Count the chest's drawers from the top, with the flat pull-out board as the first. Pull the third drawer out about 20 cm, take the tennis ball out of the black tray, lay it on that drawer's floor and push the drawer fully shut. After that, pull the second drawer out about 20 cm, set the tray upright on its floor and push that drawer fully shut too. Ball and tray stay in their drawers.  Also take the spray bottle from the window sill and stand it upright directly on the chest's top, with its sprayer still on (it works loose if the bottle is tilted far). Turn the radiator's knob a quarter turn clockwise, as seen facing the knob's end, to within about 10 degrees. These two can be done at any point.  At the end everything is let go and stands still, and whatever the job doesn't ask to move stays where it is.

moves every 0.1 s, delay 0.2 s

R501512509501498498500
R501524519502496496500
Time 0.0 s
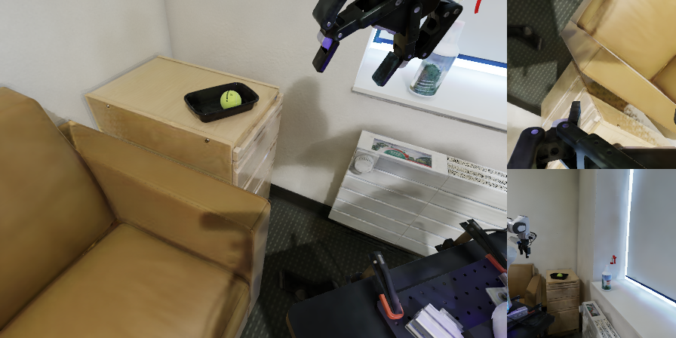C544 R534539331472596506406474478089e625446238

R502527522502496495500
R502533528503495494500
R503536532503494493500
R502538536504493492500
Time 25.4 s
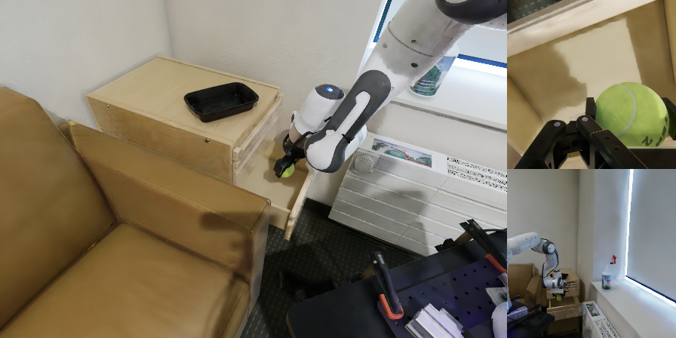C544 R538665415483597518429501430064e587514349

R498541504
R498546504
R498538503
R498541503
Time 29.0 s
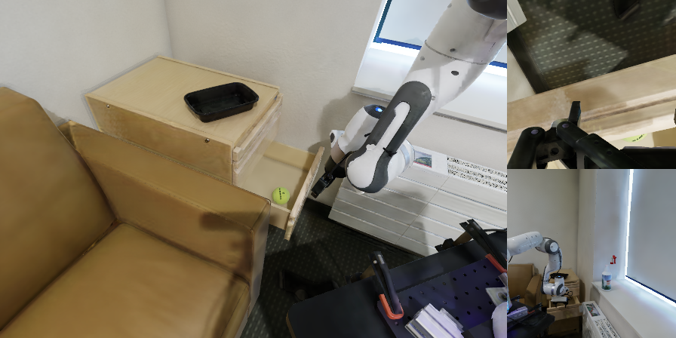C544 R570670400485598514432500427089e600511352

R501530494501499502500
R488527503502499502500
R477522510503499502500
R470512514503499502500
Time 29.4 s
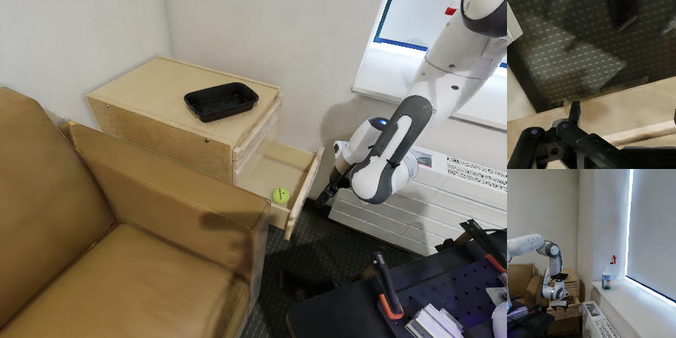C544 R572679397485598512432499426089e601517352

R468506514
R471502513
R474500512
R470499514501503503500
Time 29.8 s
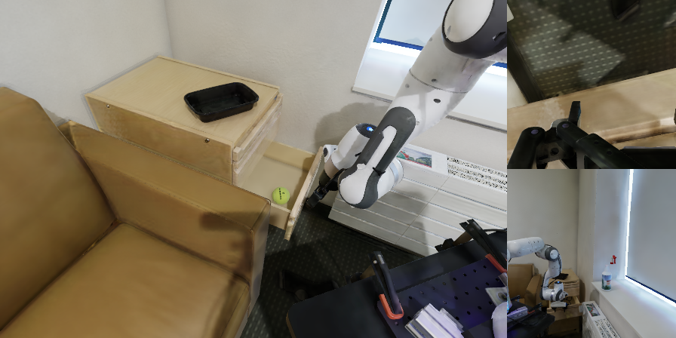C544 R563682401483598514435500424089e598523352

R461498517503503505500
R461497516504503506500
R455497518504503507500
R451497519505504508500
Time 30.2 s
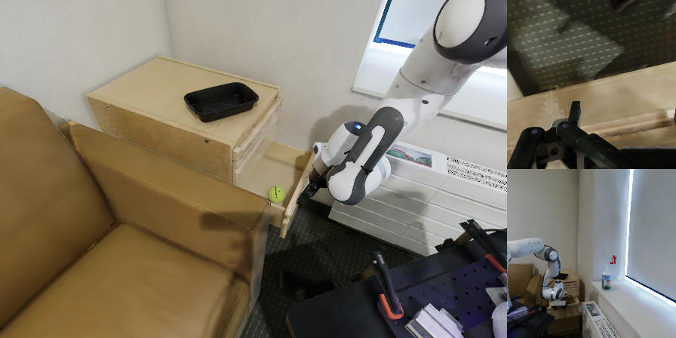C544 R556682404482597515436500423089e595526351

R449497520505504508500
R445497521505504509500
R443497522506503509500
R444497521506503509500
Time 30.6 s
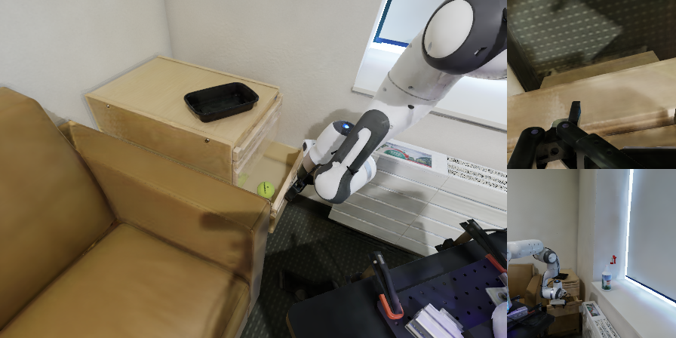C544 R545682409477596519435500424089e592530350

R444497522506503509500
R444497522506503509500
R449497520505504509500
R453496519504504507500
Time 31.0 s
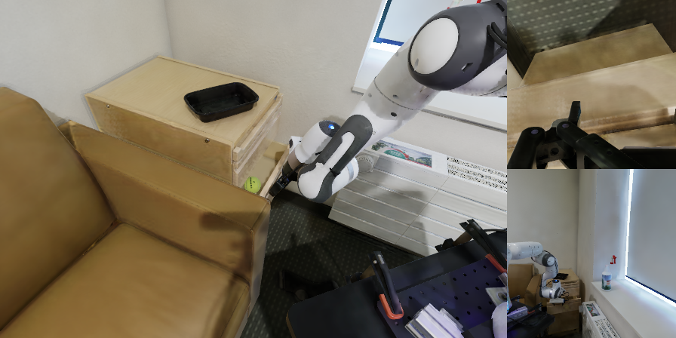C544 R533682414472593523436500423088e588535348

R459495517502503505500
R467495514501503504500
R471494513501503503500
R475494512501503503500
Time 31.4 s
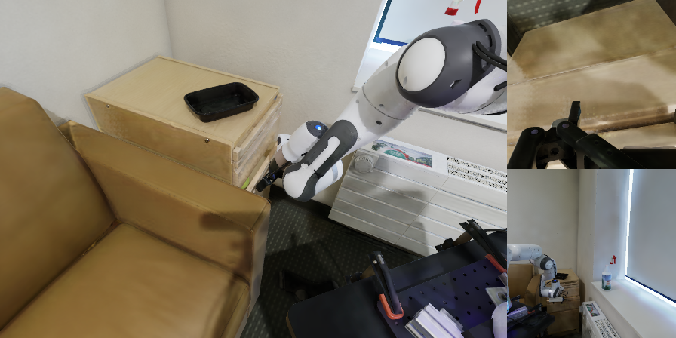C544 R521682419468591526435499424088e585541346

R479494510501503503500
R480493510501503503500
R481493509501503502500
R483493509501502502500
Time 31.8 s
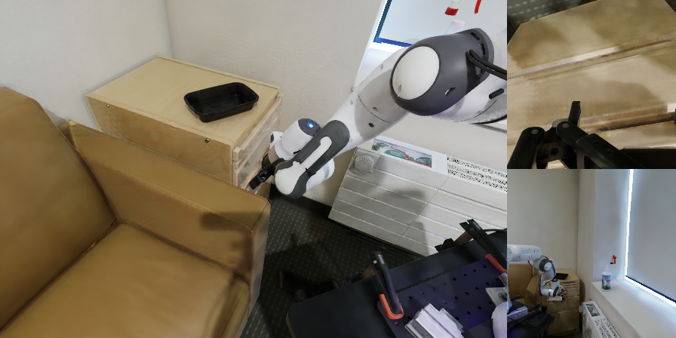C544 R517681421468591527435499424088e583543345

R483492509501502502500
R483491509501503502500e490502496
R481490509501503503500e489502495
R480490509502502503500
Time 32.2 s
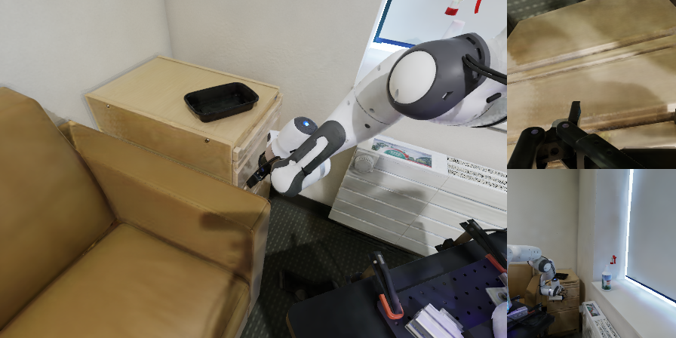C544 R515681422468591526435499424089e582544344

R480489509502502503500
R480488508503502504500
R480488508503502504500
R480488508503502504500
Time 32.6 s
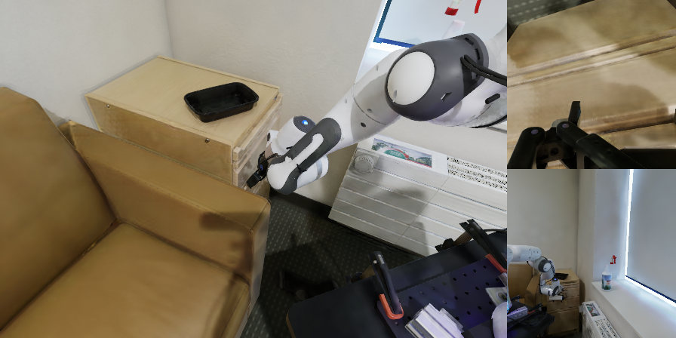C544 R515682422469592525435499424089e581544344

R480488508503502504500
R480488508503502504500
R480488508503502504500
R491484499502502503500
R502479490501502502500
R503479489
R507470477
R512463466499502499500
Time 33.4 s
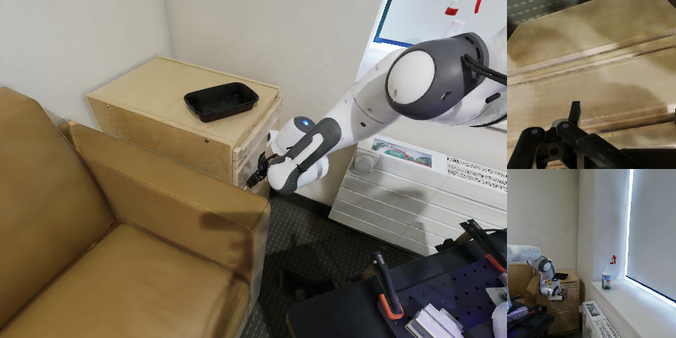C544 R515681421468591526434499424089e581543344

R507452455
R500443447498502498500
R497441447
R497442448498502498500
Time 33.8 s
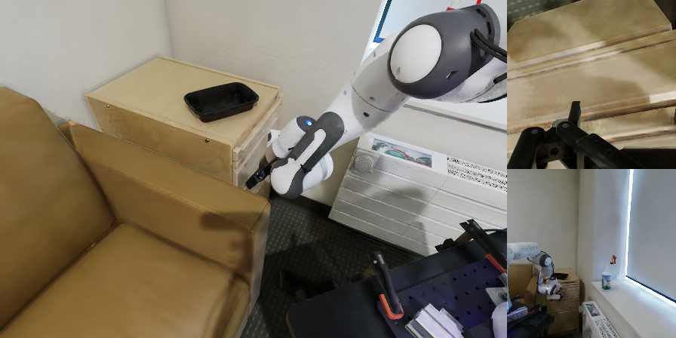C544 R513674413467591527435499424089e577531345

R497452462499503498500
R497462476499503499500
R497473490500503499500
R497482499
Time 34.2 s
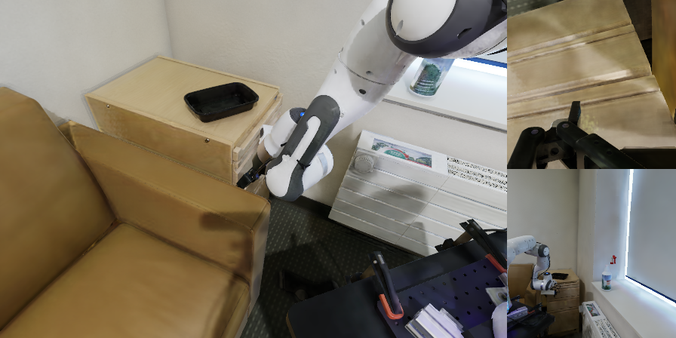C544 R506663403468591525435498424089e569518343

R500488504
R501492506499503499500
R502493509499503499500
R503493511
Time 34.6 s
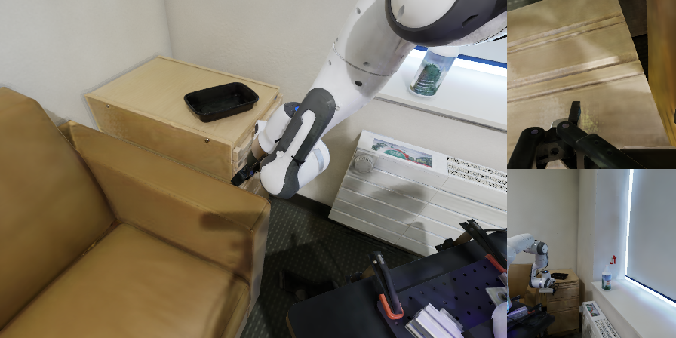C544 R503659402468591526435499424089e567514341

R506494513
R509494514
R514494517
R516492521
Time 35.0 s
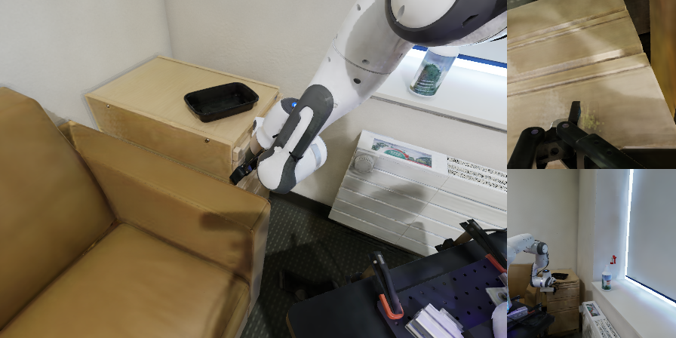C544 R502658404469591526435499424089e567514341

R523490524
R530488529
R540487525
R549487521502502499500
